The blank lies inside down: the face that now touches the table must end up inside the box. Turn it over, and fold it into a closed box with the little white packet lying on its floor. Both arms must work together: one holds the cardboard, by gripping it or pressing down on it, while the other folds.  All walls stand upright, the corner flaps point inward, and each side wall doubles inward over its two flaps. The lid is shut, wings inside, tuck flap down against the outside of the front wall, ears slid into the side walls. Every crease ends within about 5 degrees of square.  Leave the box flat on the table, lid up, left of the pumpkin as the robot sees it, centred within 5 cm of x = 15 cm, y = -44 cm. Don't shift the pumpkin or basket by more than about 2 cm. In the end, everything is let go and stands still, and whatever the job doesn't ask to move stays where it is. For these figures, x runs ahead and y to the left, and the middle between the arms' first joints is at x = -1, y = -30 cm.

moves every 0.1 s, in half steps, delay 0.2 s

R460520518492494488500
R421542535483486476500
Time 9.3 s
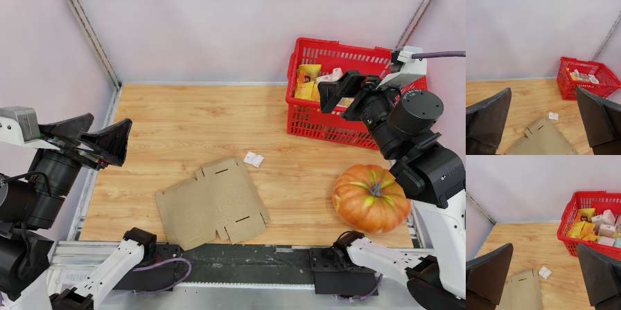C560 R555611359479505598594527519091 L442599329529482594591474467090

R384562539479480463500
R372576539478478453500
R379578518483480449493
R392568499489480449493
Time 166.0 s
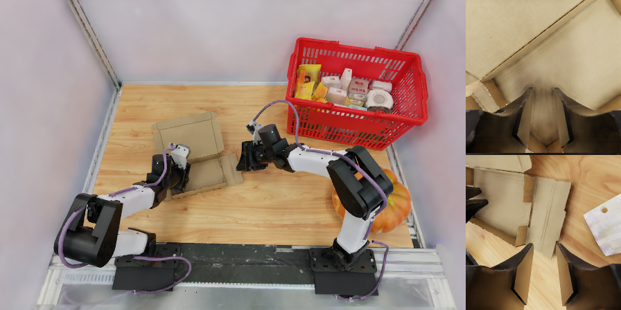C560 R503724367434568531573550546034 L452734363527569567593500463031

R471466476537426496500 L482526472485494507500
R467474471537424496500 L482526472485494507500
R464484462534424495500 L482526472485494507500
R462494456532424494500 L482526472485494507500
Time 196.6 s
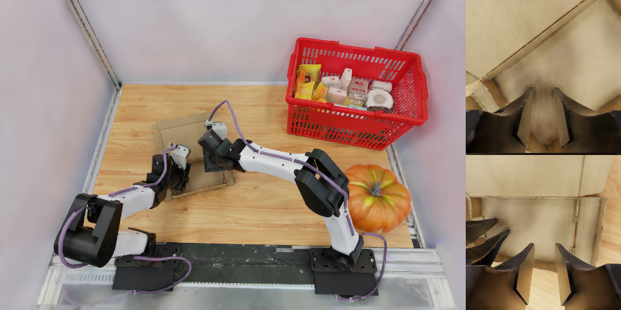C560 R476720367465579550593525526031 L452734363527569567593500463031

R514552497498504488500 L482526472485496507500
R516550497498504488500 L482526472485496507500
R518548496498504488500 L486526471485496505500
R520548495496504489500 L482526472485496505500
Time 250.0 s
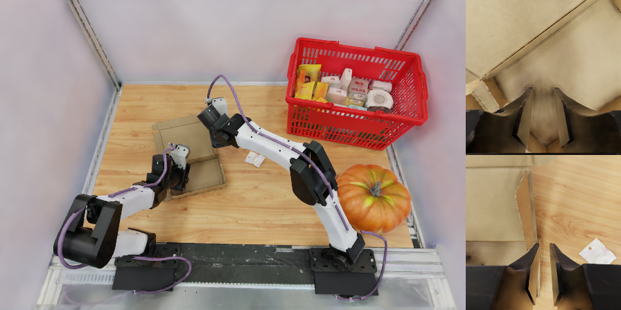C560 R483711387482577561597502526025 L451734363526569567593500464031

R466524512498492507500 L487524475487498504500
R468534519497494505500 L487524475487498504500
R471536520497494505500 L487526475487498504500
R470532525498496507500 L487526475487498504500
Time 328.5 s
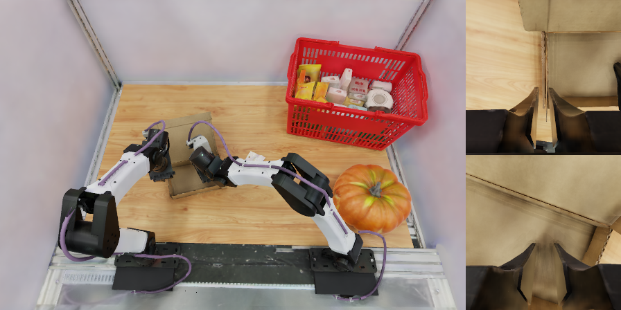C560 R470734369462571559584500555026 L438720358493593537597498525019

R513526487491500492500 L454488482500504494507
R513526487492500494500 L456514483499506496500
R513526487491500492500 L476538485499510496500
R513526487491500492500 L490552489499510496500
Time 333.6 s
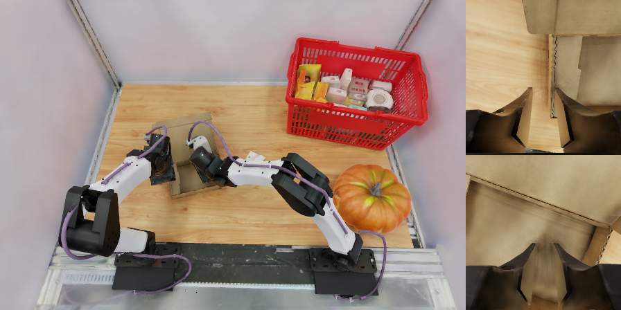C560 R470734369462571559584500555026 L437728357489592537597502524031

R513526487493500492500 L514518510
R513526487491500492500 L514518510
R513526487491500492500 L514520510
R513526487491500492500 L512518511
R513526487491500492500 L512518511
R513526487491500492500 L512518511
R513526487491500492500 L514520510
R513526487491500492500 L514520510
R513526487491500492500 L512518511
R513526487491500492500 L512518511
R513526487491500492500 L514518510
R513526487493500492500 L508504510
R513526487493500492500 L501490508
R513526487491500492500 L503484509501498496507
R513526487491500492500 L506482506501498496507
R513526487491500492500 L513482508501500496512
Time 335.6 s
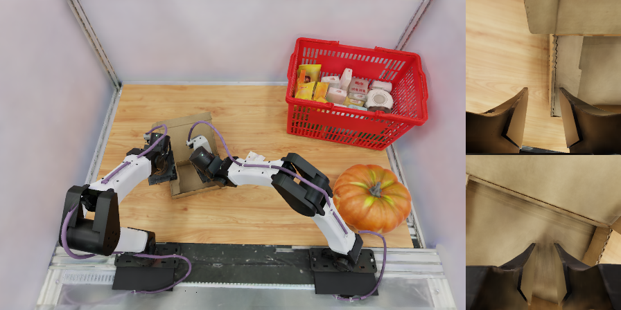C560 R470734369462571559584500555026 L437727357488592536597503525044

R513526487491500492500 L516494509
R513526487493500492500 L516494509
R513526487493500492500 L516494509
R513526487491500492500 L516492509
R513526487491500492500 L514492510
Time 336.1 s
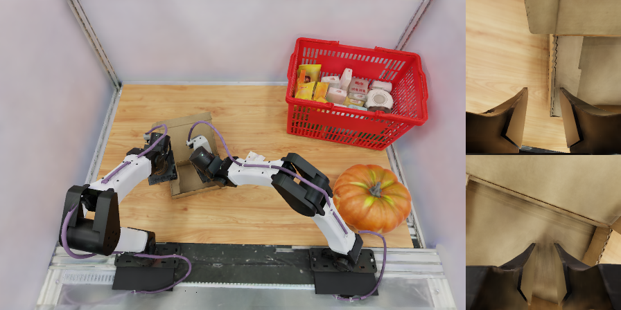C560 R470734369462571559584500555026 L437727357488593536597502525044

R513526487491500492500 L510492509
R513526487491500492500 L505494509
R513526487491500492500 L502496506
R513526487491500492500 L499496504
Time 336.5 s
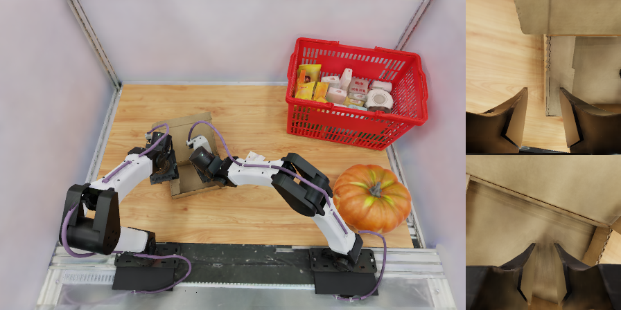C560 R470734369462571559584500555026 L439727358490593537597501524044

R513526487491500492500
R513526487491500492500
R513526487491500492500
R513526487491500492500
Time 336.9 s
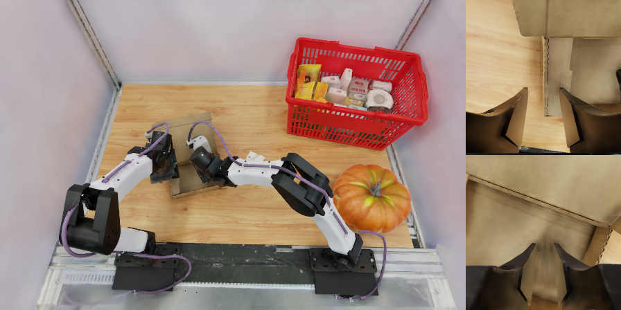C560 R470734369462571559584500555026 L439726358491592537597500525044

R513526487491500492500
R513526487493500492500 L497508499
R513526487493500492500 L497514499501500497500
R513526487491500492500 L497518499
R513526487491500492500 L499524496
R513526487491500492500 L497530491
R513526487491500492500 L495534485
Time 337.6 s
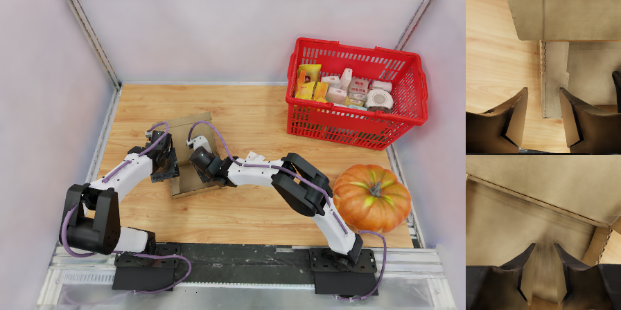C560 R470734369462571559584500555026 L440726360492591540597498524044

R513526487491500492500 L493534485494500502494
R513526487491500492500 L492532484494500502494
R513526487491500492500 L492530484494500502490
R513526487491500492500 L490530482494500502494
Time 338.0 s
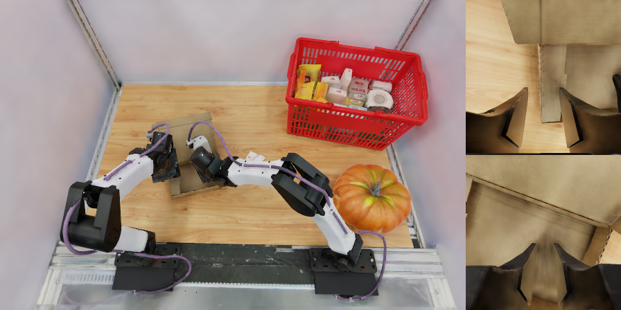C560 R470734369462571559584500555026 L440728361492592540597498524039

R513526487491500492500 L490526482
R513526487491500492500 L490522482
R513526487493500492500 L492520482
R513526487493500492500 L492518482
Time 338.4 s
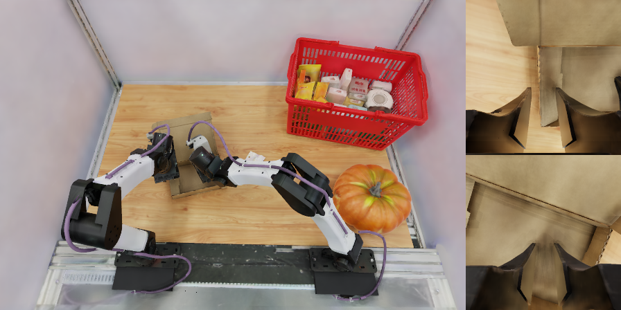C560 R470734369462571559584500555026 L440730361492592540597498524034

R513526487491500492500 L494518483
R513526487491500492500 L496512487
R513526487491500492500 L496506493
R513526487491500492500
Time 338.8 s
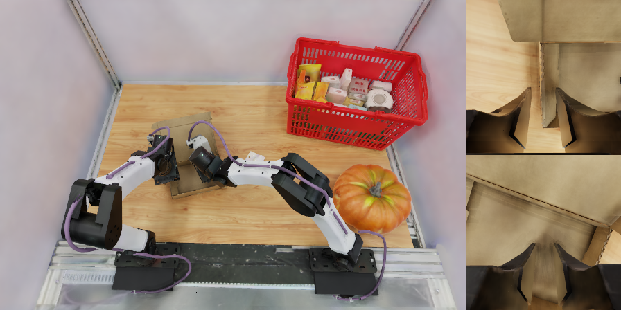C560 R470734369462571559584500555026 L440732359492592538597498524034

R513526487491500492500
R513526487491500492500
R513526487493500492500
R513526487491500492500
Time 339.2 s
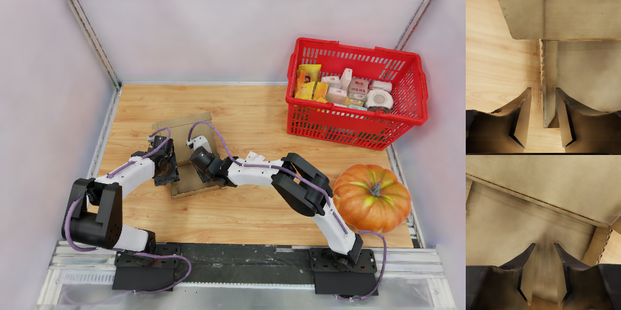C560 R470734369462571559584500555026 L439732358492592537597499523034

R513526487491500492500
R513526487491500492500
R513526487491500492500
R513526487491500492500
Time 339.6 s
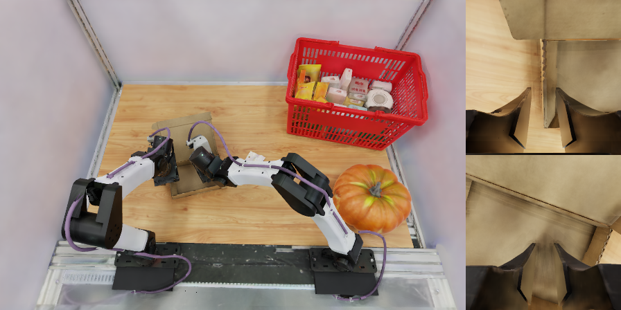C560 R470734369462571559584500555026 L439732358492592537597499524034

R513526487491500492500 L500502500501498502491
R513526487491500492500 L500504500499498504491
R513526487491500492500 L500506500499498503487
R513526487491500492500 L500506500499498503492
R513526487493500492500 L498506501501498504489
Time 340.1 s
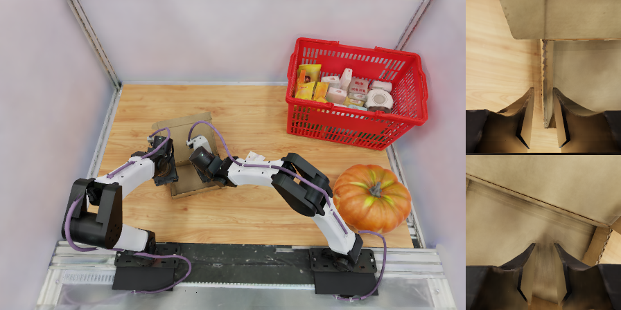C560 R470734369462571559584500555026 L439732358492593537597499524024

R513526487493500492500 L499504503501498504494
R513526487491500492500 L499504503501498504490
R513526489491500492500 L496502501501498504493
R513526489493500492500 L496502501501498504495
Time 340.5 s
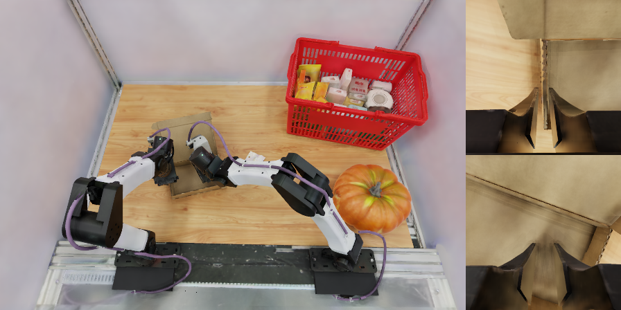C560 R469734369462571559583500555026 L439733358492593537597499523013

R513526489493500492500 L494502500
R513526489493500492500 L496502499
R513526489493500492500 L496502499
R513526489493500492500 L496502499
R513526489493500492500 L496502499
R513526489493500492500 L496502499
R513526489493500492500 L496502499
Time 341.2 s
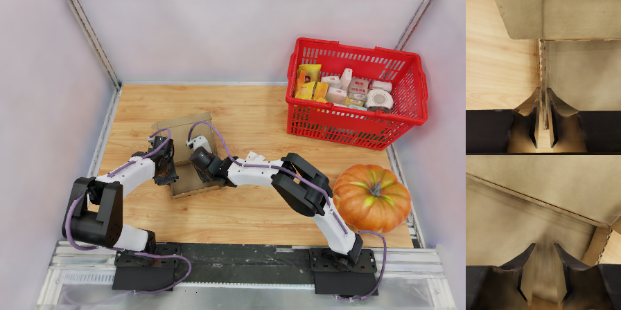C560 R469734369462571559583500555026 L439733358492592537597499523010

R513526489493500492500 L496502501
R513526489493500492500 L496502501
R513526489493500492500
R513526489493500492500
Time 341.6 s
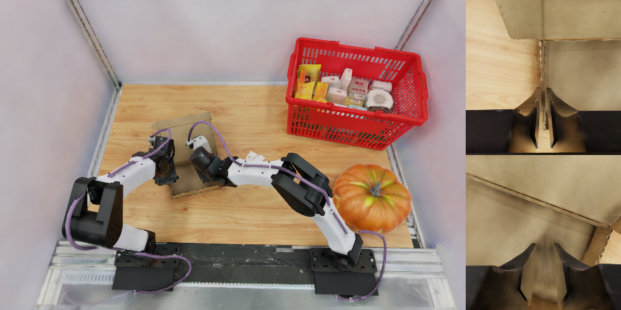C560 R469734369462571559583500555026 L439733358491592537597500523009

R513526489493500492500
R513526489493500492500
R513526489493500492500
R513526489493500492500
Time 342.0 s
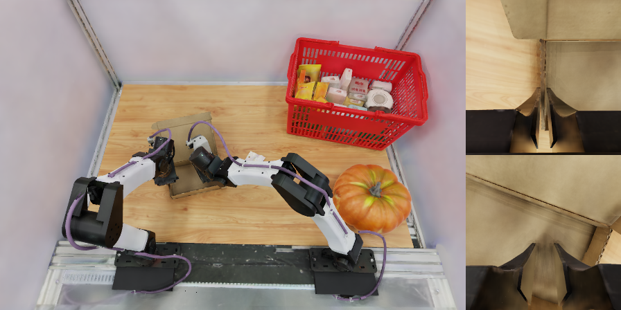C560 R469734369462571559583500555026 L439733358490592537597501524008

R513526489493500492500
R513526489493500492500
R513526489493500492500
R513526489493500492500
R513526489493500492500
R513526489493500492500
R513526489493500492500 L499502484492500501510
R513526489493500492500 L495506468484502501510
R513526489493500492500 L503476478489504498509
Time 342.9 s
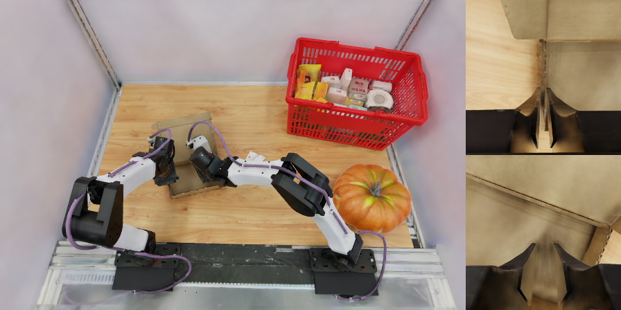C560 R469734369462571559583500555026 L439733358489592537597501525009

R513526489493500492500 L510438492496508493500
R513526489493500492500 L517416513507512483500
R515526489493500492500 L518404528513514475500
R515526489493500492500 L508418529515518463500
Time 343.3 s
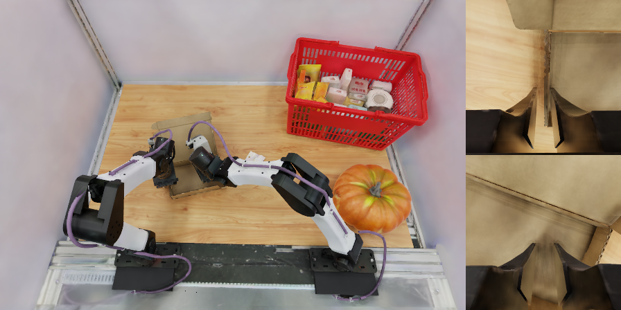C560 R469734369462571559583500555026 L438731357489594533597503524018

R515526489493500492500 L500436525512520456500
R515526489493500492500 L478452529514520449494
R515526489493500492500 L465454535517518446494
R515526489493500492500 L482454535519518456495
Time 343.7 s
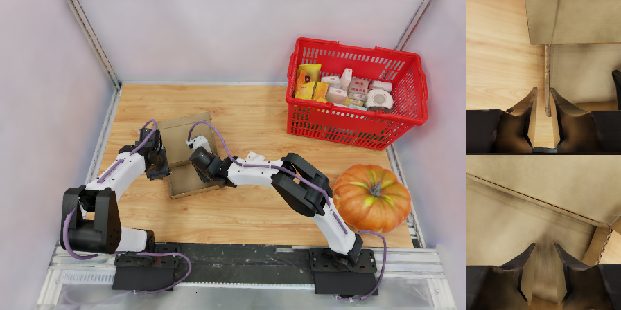C560 R469734369462571559583500555026 L434724360502593538596488524017

R515526489493500492500 L483460544521524457500
R515526489493500492500 L478464548524528458500
R515526489493500492500 L483464544523526463500
R515526489493500492500 L481464551527536468500
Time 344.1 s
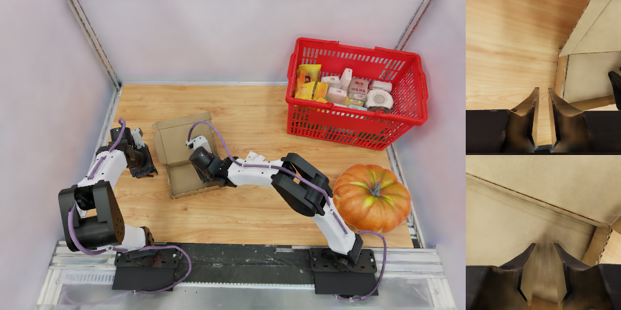C560 R469734369462571559583500555026 L426724364520590540592469523013

R515526489493500492500 L498462558531552468500
R515526489493500492500 L505462570533562468494
R515526489493500492500 L500466568531558468494
R515526489493500492500 L508464544527546474500
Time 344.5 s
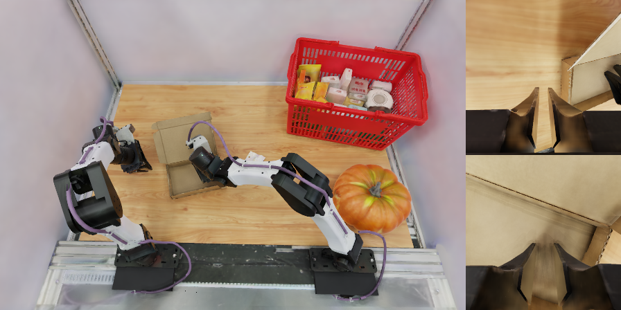C560 R469734369462571559583500555026 L420724371535584542590458510011

R515526489493500492500 L518460536526542476500
R515526489493500492500 L522458533524536477500
R515526489493500492500 L518460536522532478500
R515526489493500492500 L517464530518526479500
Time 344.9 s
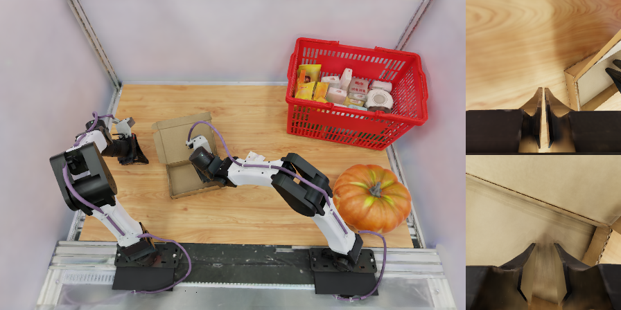C560 R469734369462571559583500555026 L418725377547579540587452492004

R515526489493500492500 L516464522516520480496
R515526489493500492500 L517462520515516482500
R515526489493500492500 L514460523515514482500
R515526489493500492500 L513462525515514482500
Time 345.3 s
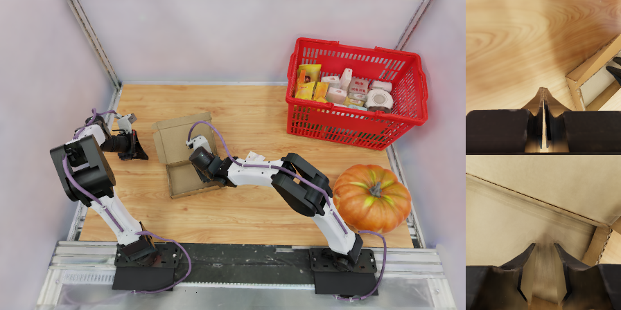C560 R469734369462571559583500555026 L417726381552576538585450483000

R515526489493500492500 L513462527515512482500
R515526489493500492500 L515462520513510483500
R515526489493500492500 L517460513511508484500
R515526489493500492500 L516458511511508484500
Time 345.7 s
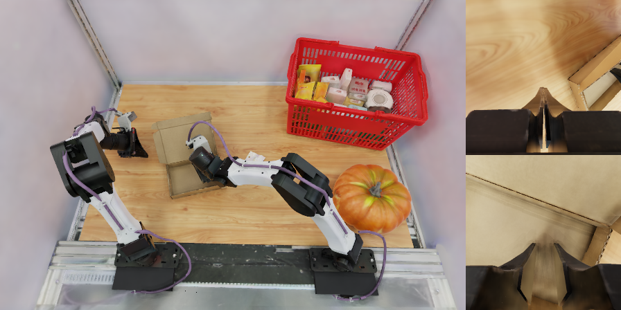C560 R469734369462571559583500555026 L416727383554575538584449480000

R515526489493500492500 L518458511512506485500
R515526489493500492500 L518460509511506484500
R513526489493500492500 L518460509511506484500
R515526489493500492500 L515462508512506485500
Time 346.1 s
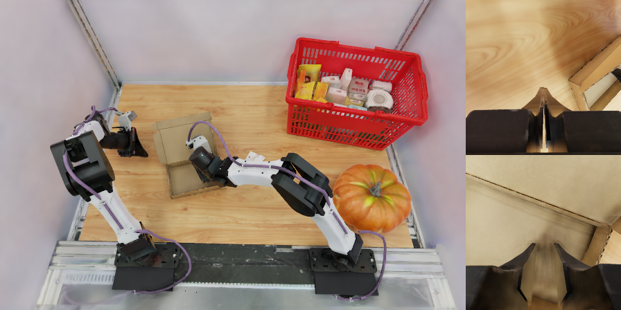C560 R469734369462571559583500555026 L417726384555574538583449479000

R515526489493500492500 L513468508511504488500
R515526489493500492500 L512478504508502491500
R515526489493500492500 L509484501504502494500
R515526489493500492500 L505488503
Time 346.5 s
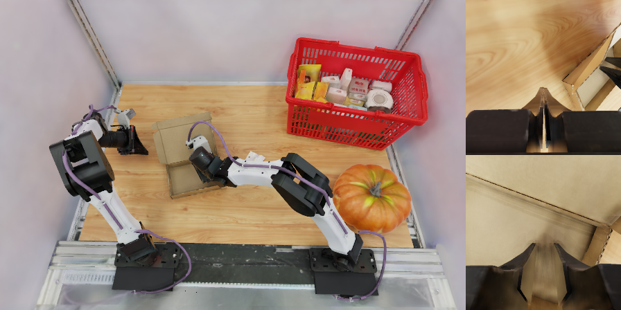C560 R469734369462571559583500555026 L418723385560570539580445476000

R515526489493500492500 L501492502
R515526489493500492500 L499492503
R515526489493500492500 L497494503
R515526489493500492500 L497496503
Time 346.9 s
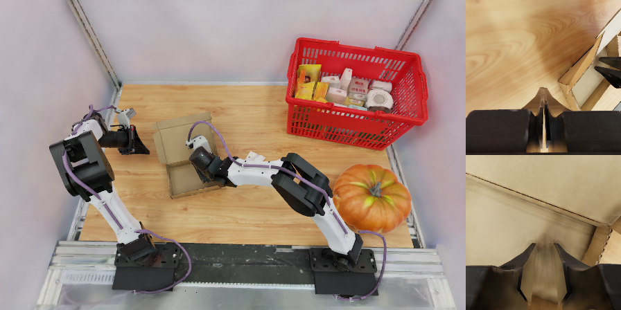C560 R469734369462571559583500555026 L419722384562568539579443475000

R515526489493500492500
R515526489493500492500
R515526489493500492500
R515526489493500492500
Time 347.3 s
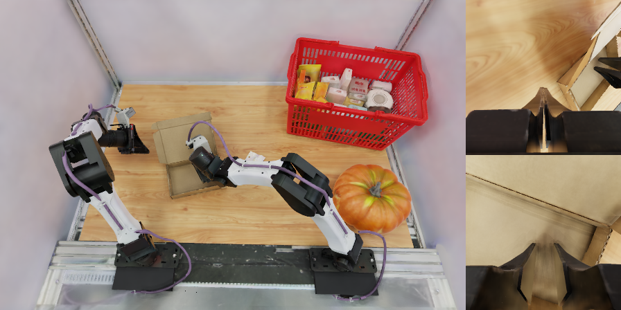C560 R469734369462571559583500555026 L419721385561568540579444474000

R515526489493500492500 L517520513501496502500
R515526489493500492500 L535538528501494502500
R515526489493500492500 L554542522498496501500
R515526489493500492500 L571540510494500500500
R515526489493500492500 L554522492492500501500
R515526489493500492500 L530506483492498503500
R515526489493500492500 L511492475492494503500
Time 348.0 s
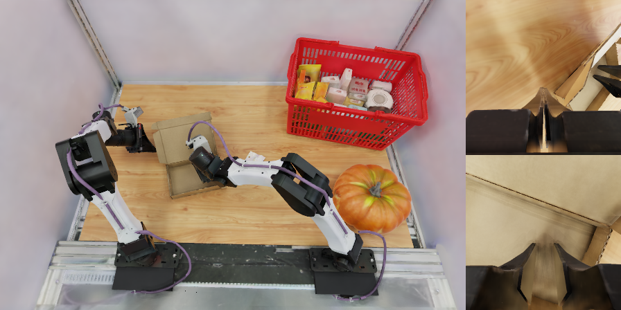C560 R469734369462571559583500555026 L427725388563567539578444472000

R515526489493500492500 L506486473495494504500
R515526489493500492500 L507488466492494503500
R515526489493500492500 L510494461488494502500
R515526489493500492500 L509500463487494500500
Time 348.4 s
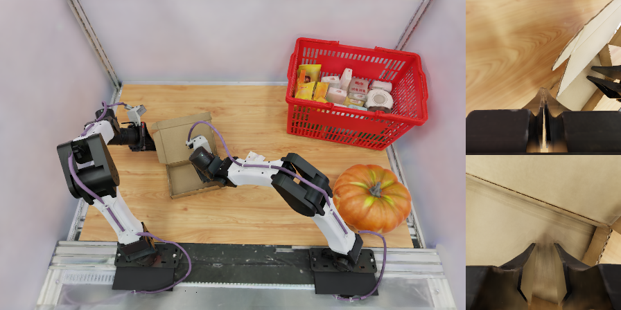C560 R469734369462571559583500555026 L428719387562566542579446471000

R515526489493500492500 L510504467485494501500
R515526489493500492500 L511512471485496501500
R515526489493500492500 L514514472485496501500
R515526489493500492500 L516520465483500499500
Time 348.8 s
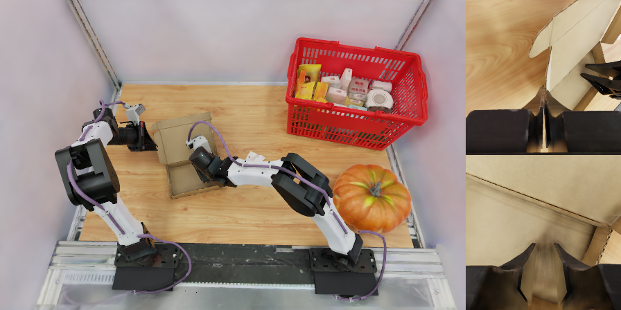C560 R469734369462571559583500555026 L429716385561566543579446471000

R515526489493500492500 L518524458480502498500
R515526489493500492500 L501518453476502498500
R515526489493500492500 L481512451472502497500
R515526489493500492500 L444498517480504505500
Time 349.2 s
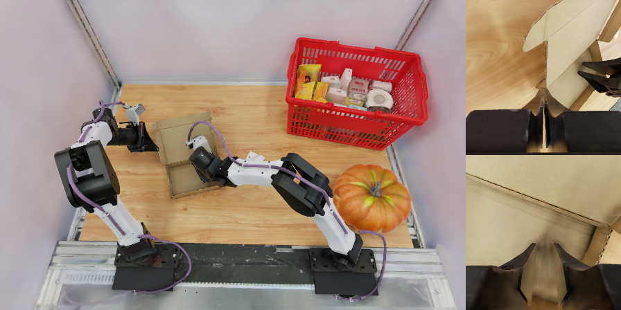C560 R469734369462571559583500555026 L430715382562567541578444473000

R515526489493500492500 L411486587493504511500
R515526489493500492500 L420488631506504517500
R515526489493500492500 L449500625511504520500
R515526489493500492500 L505516572501506515500
